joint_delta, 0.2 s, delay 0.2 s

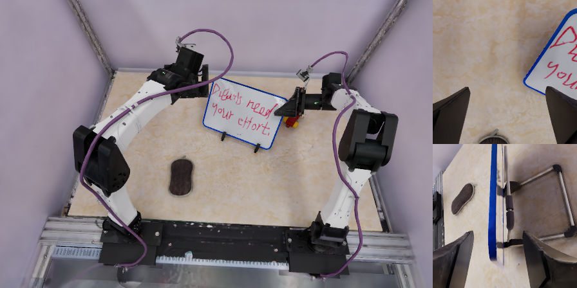R joints -6 122 94 -42 -75 -28, 437 -189 148, 18 96 -23, 69 -29 -67, 56. L joints -28 103 98 -39 -23 -21, 449 139 231, 75 6 -66, 6 -100 -2, 87. Camera -113 16 861, 49 2 -87, 5 -100 0

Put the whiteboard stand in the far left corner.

R513489488583510569444 L500500500500500500501
